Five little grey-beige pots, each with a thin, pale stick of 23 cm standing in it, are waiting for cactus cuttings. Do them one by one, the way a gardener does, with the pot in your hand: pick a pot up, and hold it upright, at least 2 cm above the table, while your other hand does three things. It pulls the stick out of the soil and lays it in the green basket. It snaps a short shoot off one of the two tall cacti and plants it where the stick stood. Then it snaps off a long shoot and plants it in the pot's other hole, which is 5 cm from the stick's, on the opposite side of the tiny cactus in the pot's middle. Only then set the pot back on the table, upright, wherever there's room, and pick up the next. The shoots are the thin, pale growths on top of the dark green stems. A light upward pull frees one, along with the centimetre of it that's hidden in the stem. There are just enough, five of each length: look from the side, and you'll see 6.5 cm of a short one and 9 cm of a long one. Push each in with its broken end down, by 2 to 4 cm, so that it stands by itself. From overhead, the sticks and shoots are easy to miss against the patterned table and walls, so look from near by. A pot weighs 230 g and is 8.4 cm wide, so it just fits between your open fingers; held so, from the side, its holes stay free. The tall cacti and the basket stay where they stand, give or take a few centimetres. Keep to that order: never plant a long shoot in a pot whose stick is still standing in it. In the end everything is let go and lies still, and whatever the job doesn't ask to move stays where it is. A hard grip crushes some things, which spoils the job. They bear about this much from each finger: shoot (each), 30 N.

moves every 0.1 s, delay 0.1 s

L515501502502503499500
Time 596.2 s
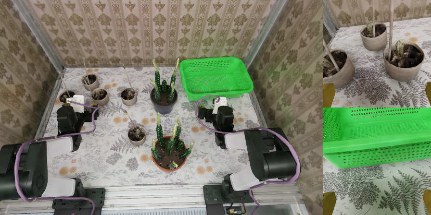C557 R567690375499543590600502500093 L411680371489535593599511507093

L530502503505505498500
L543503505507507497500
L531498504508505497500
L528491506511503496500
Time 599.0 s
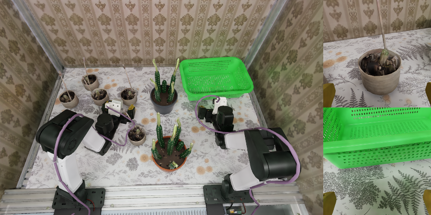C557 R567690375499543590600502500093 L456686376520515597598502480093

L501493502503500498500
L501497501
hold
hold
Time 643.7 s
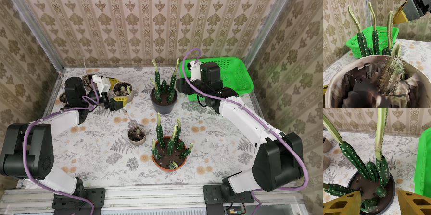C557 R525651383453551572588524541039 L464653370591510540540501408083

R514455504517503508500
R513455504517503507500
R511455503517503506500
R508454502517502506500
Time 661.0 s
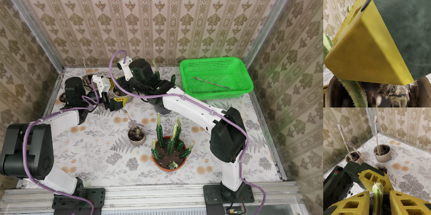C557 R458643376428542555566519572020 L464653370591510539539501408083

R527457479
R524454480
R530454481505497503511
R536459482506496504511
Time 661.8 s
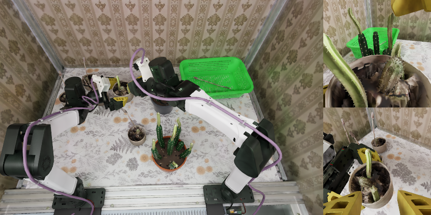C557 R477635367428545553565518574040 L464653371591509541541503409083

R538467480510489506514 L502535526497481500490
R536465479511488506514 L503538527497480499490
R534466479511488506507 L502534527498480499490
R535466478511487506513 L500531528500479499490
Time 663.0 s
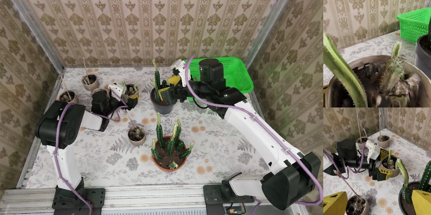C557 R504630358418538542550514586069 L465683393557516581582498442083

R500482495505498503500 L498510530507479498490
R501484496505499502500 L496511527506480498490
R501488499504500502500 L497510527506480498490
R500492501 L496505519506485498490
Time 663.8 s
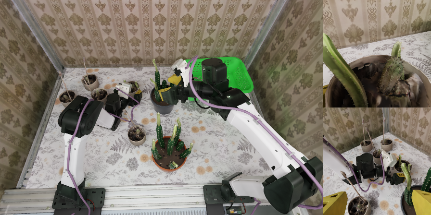C557 R505627356416535541548512587069 L464693406534514593594500466083

R499496503 L502503503505496499490
R500496502 L503501503505497498490
R500497502 L503500502506498498490
R500498501 L503501502506498498490
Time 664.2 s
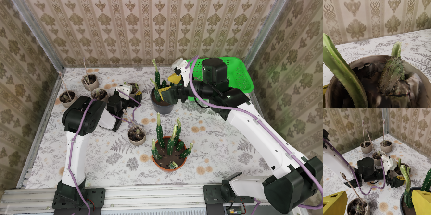C557 R504626357416534542548511587069 L464697406531514594595500469083

L502501501505498499490
L502500501504498499490
L502500500503499499490
L502500500503499499490
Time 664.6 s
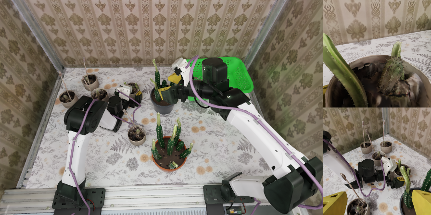C557 R504625357416534542547511587069 L464698407531512594595500469083

L502500500503499499490
L502499500503499499490
L502499500503499499490
L502500500503499499490
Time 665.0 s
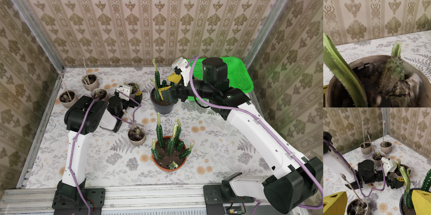C557 R504625357415533542547511587069 L464698407530512595595500469083

L502499500
hold
hold
hold
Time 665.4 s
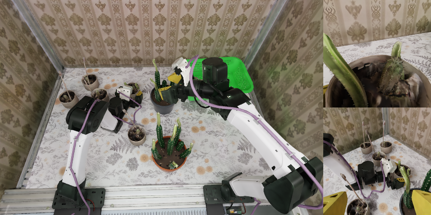C557 R504625357415533542547511587069 L464698407530510595595500470083

hold
hold
L500499500500500500514
L500499500500500500511
L500500500500500500508
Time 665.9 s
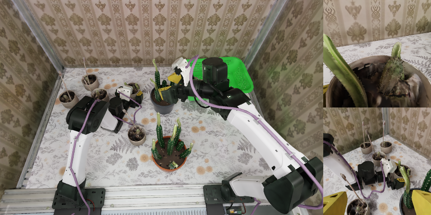C557 R504625357415533542547511587069 L464697407530508595595500470088

L499508499497500502500
L499513498495500502500
L499513498495500502500
L495513487492500503500
L491514476490500504500
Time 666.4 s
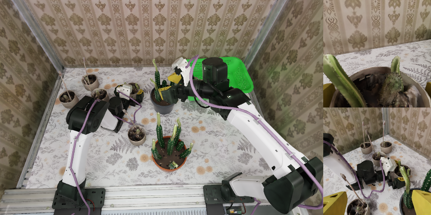C557 R504625357415533542548511587069 L464695407530504595595500470092

L488511467489500504500
L488497466492500503500
L488479467497500502500
L487472465
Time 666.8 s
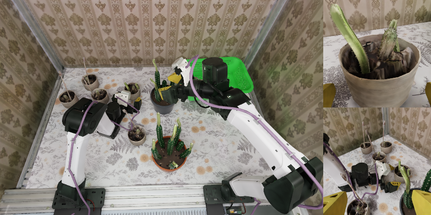C557 R504625357415533542548511587069 L461700397529516594595500470092

L489475470
L485476470498503500500
L482478469495506499500
L480480468494508499500
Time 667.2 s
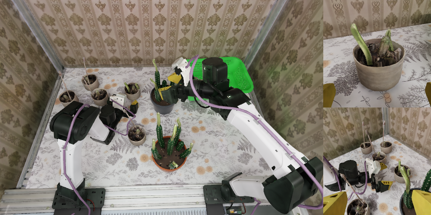C557 R504625357415533542548511587069 L459694389529517594595500470092

L479483466492510498500
L481490462489513498500
L484497458486516498500
L490500453487517498500
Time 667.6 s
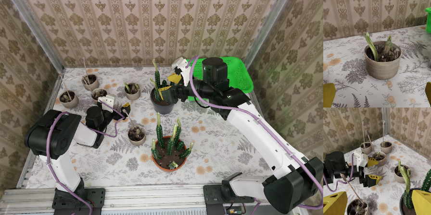C557 R504625357415533542548511587069 L450685378536521591593496464092

L496505448487518497500
L501511445486518498500
L505511445488519498500
L508510444490519498500
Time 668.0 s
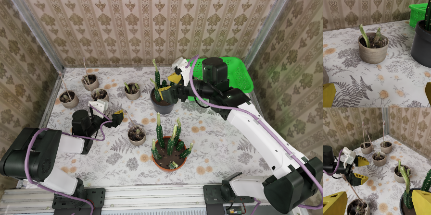C557 R504625357415533542548511587069 L447682366547526584588489454092

L511511444491518498500
L514516444492519500500
L515519446493519502500
L514522449494518503500
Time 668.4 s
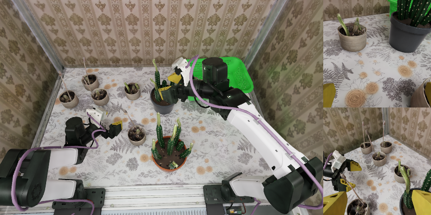C557 R504625357415533542548511587069 L450682354558528576581485444092

L510519460494515503500
L509517465495513502500
L508516468496512502500
L507517467496511502500
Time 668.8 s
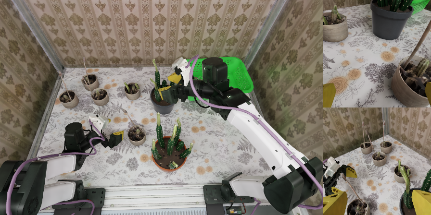C557 R504625357415533542548511587069 L453686343567532567573485434092

L507515470496511502500
L507512474497510502500
L506511476497509501500
L506512476496508501500
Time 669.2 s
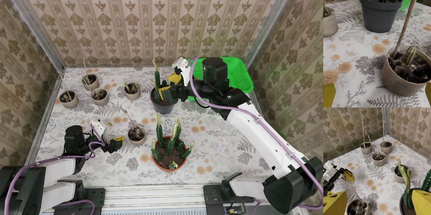C557 R504625357415533542548511587069 L455688338570534562569486429092

L505512476496508501500
L505511477497508501500
L505511477496507500500
L505510480496506500500
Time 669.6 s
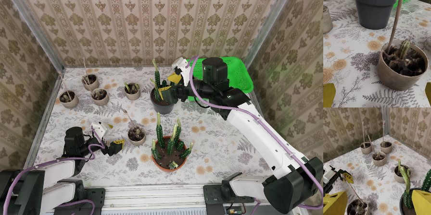C557 R504625357415533542548511587069 L455689336572535560567487427092

L504508482496505499500
L504507484497505499500
L504508485497505499500
L504507485497505499500
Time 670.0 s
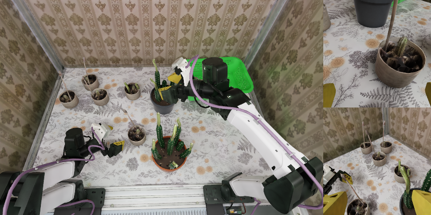C557 R504625357415533542548511587069 L455690335572536559567486427092

L504506486497505499500
L503505488498504500500
L502503492498503500500
L501502495
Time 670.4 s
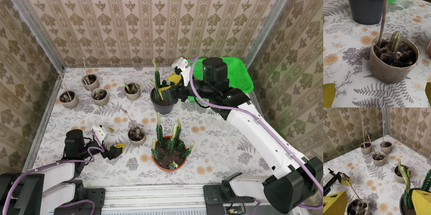C557 R504625357415533542548511587069 L456691332574536556564485425092

L500502498
hold
hold
hold
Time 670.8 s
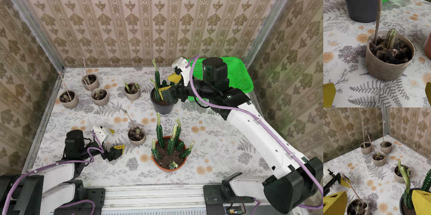C557 R504625357415533542548511587069 L457691331575537554563484424092

hold
hold
L505497505506502499500
L510495508511504499500
L514492511516505498500
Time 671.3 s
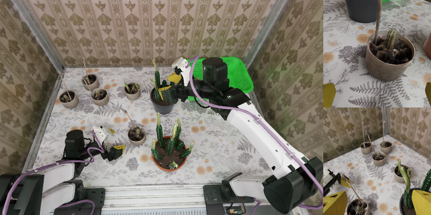C557 R504625357415533542548511587069 L457692331576537554563485424092

L517487512520506498500
L522483515525508497500
L527481518528510496500
L527490517521509496500
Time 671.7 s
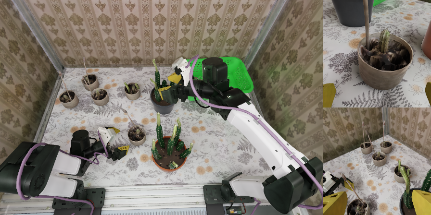C557 R504625357415533542548511587069 L463695332580532550556490417092

L524489519517508496500
L521488519513506497500
L514489514510504497500
L512496510506503498500
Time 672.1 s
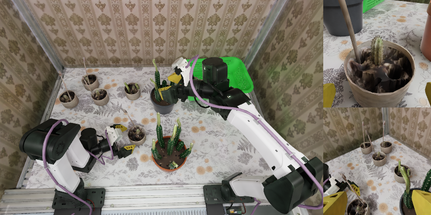C557 R504625357415533542548511587069 L469696335585528546549496413092

L511500508504503499500
L513500509504503499500
L512499509504503499500
L511501508503503499500
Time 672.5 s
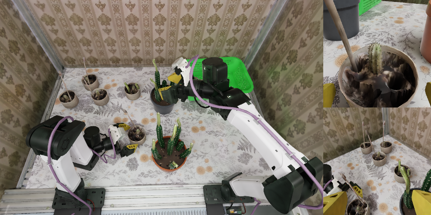C557 R504625357415533542548511587069 L472697336587526543545498411092

L510501508503502499500
L510501507503502499500
L510501506503502499500
L507499507503501499500
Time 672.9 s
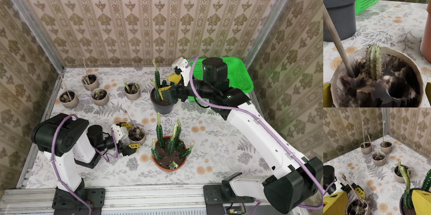C557 R504625357415533542548511587069 L475698337588526540542497409092

L505498506503501499500
L503497506503500499500
L503498505
L503498505
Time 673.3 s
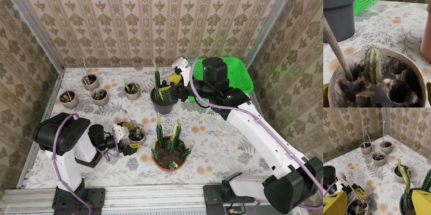C557 R504625357415533542548511587069 L475698338588526540542498409092

L503498505
L503498504
L502499503
L501499502
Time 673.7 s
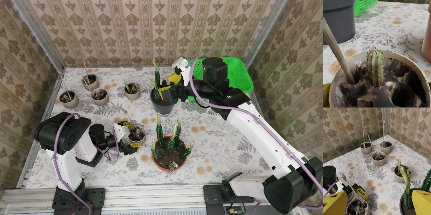C557 R504625357416533542548511587069 L476698339588525539541499409092

hold
hold
hold
hold
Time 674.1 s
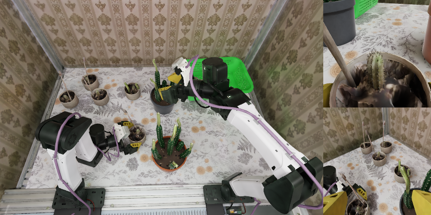C557 R504625357416533542548511587069 L476698339589524540541500409092

hold
L499501501500499500491
L499501501500499500491
L499500501500499500482
L499500501500500500482
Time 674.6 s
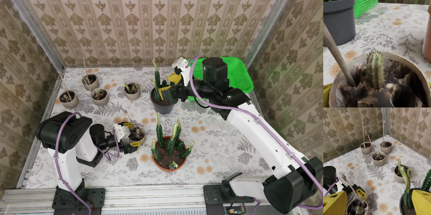C557 R504625357416533542548511587069 L476698339588524540541500409084

L499499500500500500484
L499499500500500500491
L499499500500500500491
R512497492504497503500 L500487501500500500491
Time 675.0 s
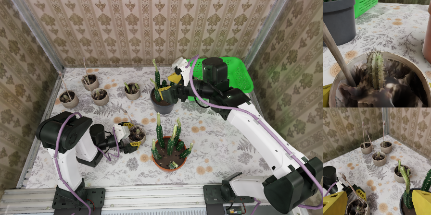C557 R504625357416533542548511587069 L476698339588524540541500409082

R524494484509495507500 L500474501
R523495484509495507500 L500475501
R523489478513492510500 L501469502
R522483475517489512500 L502473501
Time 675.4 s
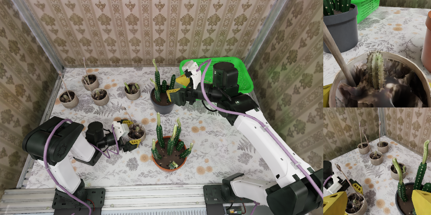C557 R512625355415529544549511586069 L476692339588524540542501409082

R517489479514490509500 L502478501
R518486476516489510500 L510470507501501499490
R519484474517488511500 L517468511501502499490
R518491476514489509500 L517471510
